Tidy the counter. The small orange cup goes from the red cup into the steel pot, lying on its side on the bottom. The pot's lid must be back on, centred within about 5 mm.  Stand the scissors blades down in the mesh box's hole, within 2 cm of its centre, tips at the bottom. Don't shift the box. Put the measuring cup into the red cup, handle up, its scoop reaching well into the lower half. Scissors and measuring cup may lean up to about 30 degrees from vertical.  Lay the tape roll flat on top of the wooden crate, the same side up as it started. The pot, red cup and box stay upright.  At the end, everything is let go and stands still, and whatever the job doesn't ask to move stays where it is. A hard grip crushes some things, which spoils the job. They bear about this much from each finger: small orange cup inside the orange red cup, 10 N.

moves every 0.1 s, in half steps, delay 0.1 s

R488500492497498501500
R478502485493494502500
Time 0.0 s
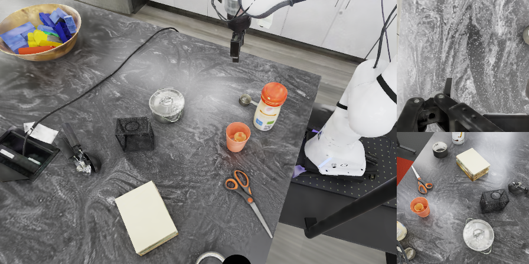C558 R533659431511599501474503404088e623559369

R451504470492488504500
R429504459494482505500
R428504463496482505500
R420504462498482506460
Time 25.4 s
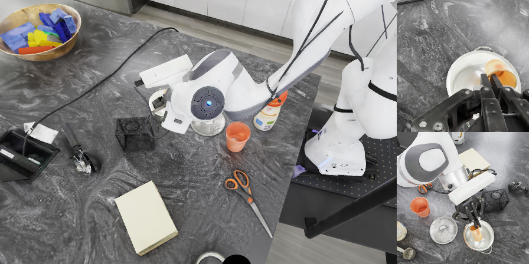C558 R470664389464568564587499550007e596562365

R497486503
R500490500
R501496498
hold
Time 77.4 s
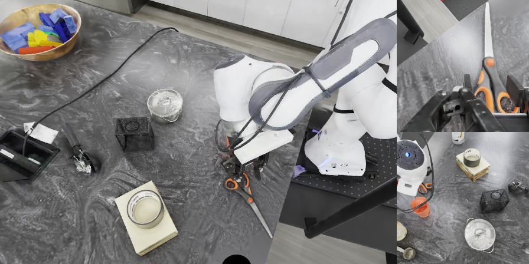C558 R532677317522587455410501457048e621559364

R489496496
R493498496
R497498497
hold
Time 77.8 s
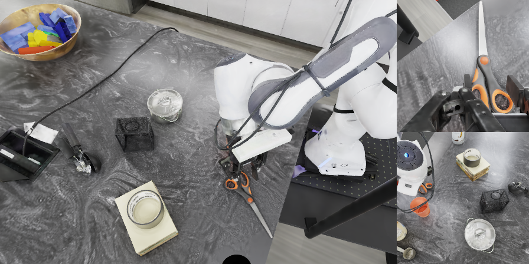C558 R531676317520587455409499459048e621559364

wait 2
R499504496
R500506494
R502516488
R503526484501498498500
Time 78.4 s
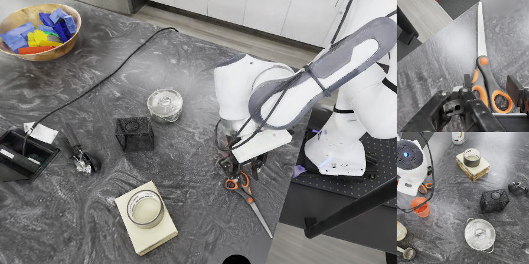C558 R531676317520587455409499460048e621559364

R507540479501496498500
R508552475501494498500
R508556473501494498500
R508556475500492500500
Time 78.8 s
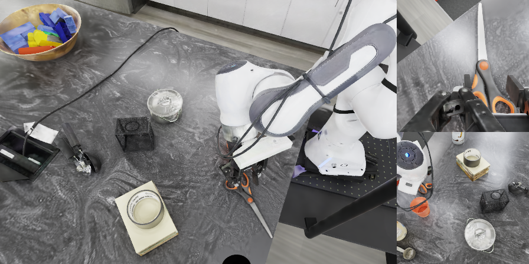C558 R531680314520587455409500459048e619559364

R507550479498492499500
R505544483498492499500
R504536487498494499500
R503532490499494502500
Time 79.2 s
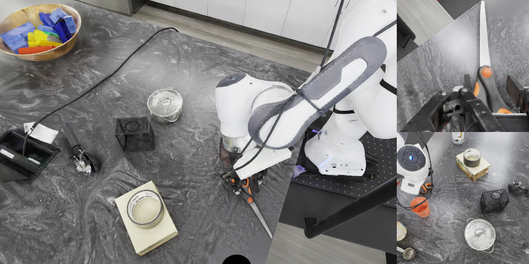C558 R532686311521587455409501458048e615559363

R502526492
R502522492499494502500
R504518495
R503514497
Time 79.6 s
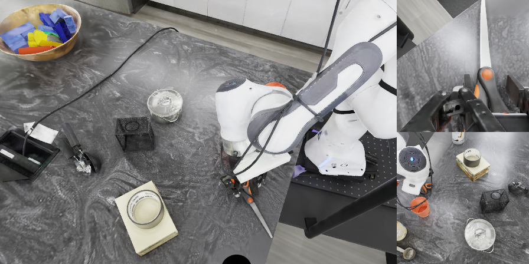C558 R532688310521587455409500458048e613559362

R503514497497494501460
R503512497497494501460
R503512499497494501460
R501512498500496500464
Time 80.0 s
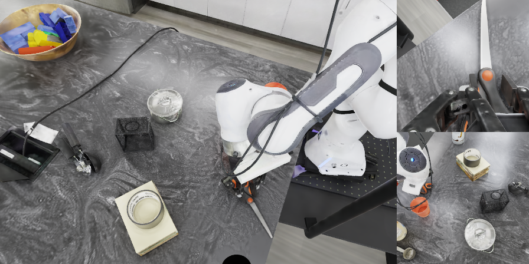C558 R533688310521587455410500457032e612559362

R500508500500498500472
R500508500500498500472
R500508500500498500472
R500508500
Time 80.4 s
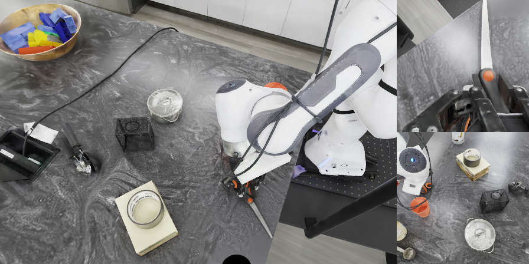C558 R533689310521587455410499457028e612559362

R500508500
R500508500
R500508500
R500502500
R500494500
R497474501503498499490
R495454503506498502490
R487422508515494505490
R480394517522492509490
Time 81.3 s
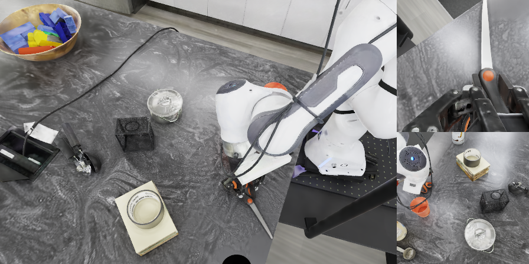C558 R532688309521587456411499455028e613559362

R473368527534490513490
R466356534539490516490
R459356544544490520490
R451360550547490523490
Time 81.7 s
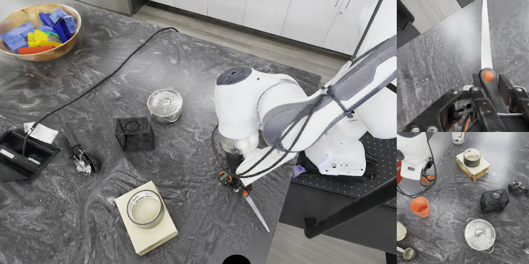C558 R526673311515594470414497448028e620559362

R440372557549490524490
R432380563549490524490
R422390568549492526490
R415396572547492525490
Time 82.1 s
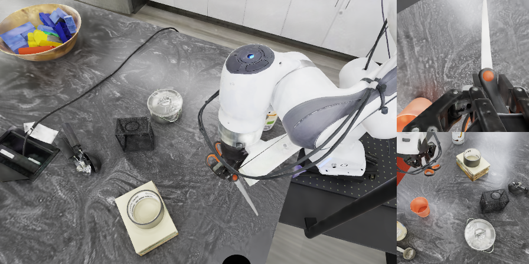C558 R517656316502600492420497440028e626559361

R415408570543494524490
R418420567539494523490
R427434559534498519490
R425440558533498521490
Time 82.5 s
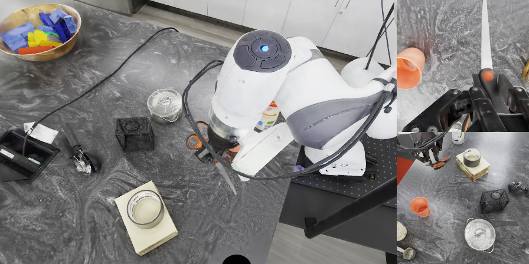C558 R506646323489599509424497434028e625559359

R421442559533498523490
R421446557531498522490
R415448557530496526490
R411448558529496528490
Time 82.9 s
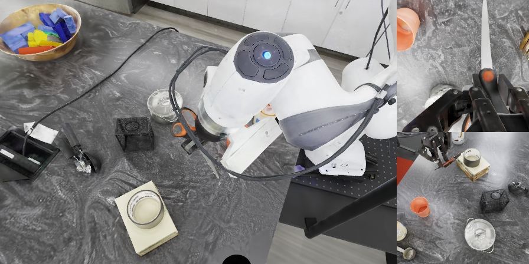C558 R494640330477594524429500430028e621559358

R414450555527496527490
R413452557526496529490
R408452559528496532490
R413456557526498529490
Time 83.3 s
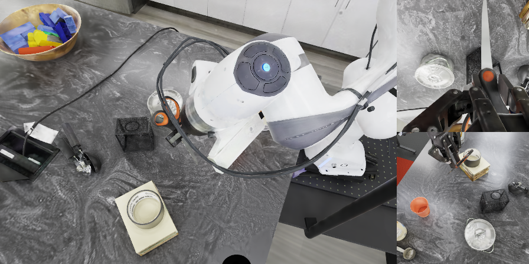C558 R483636336464587534433501426028e618559358

R411458558526496531490
R408458559526496531490
R413458557524496531490
R411460558523496532490
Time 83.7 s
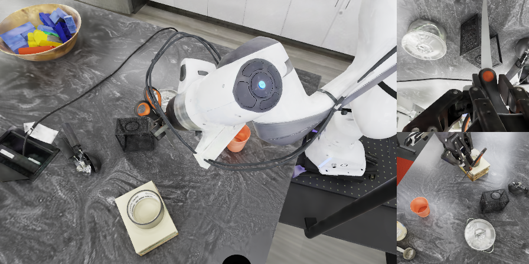C558 R471634343451577541437502422028e613559358

R409460556521496532490
R414462555520496531490
R434466544515498526490
R442466538512498523490
